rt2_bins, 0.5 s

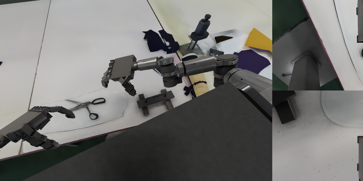R 380 -116 163, -20 -27 -94, -96 -14 24, 151, tips -102 -2 163, -203 -163 124, -184 -190 127, -51 -80 41, -35 -101 42. L 260 275 196, -57 -20 -80, 82 -6 -57, 124, tips -107 25 157, -172 156 137, -150 179 139, -47 84 40, -29 104 40. Base. Head -25 61. Camera 33 -25 763, 43 -20 -88, -42 -91 -1

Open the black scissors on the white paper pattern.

1 128 128 128 128 128 128 18 128 128 128 128 128 128 128 128 128 128 128 128 128 128 128 128 128 128 128 128 128 70 128 128 128 128 128 128 128 128 128 128 128 128 128 128 128 128 128 128 128 128
